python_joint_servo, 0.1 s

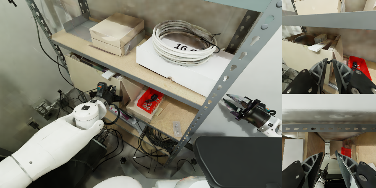R joints -66 10 27 -116 156 15 41, 403 -243 271, 75 67 0, 0 0 -100, 34. L joints 41 12 -24 -131 -93 2 21, 467 304 276, 91 -16 -38, -18 -98 0, 13. Camera 21 159 800, 61 1 -79, 1 -100 0
right.servo_j([-1.150, 0.180, 0.471, -2.023, 2.731, 0.259, 0.722])
right.gripper.move(0.034)
left.servo_j([0.712, 0.205, -0.413, -2.281, -1.619, 0.037, 0.359])
left.gripper.move(0.013)

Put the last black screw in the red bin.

right.gripper.move(0.035)
left.servo_j([0.739, 0.163, -0.390, -2.309, -1.583, 0.030, 0.400])
left.gripper.move(0.000)
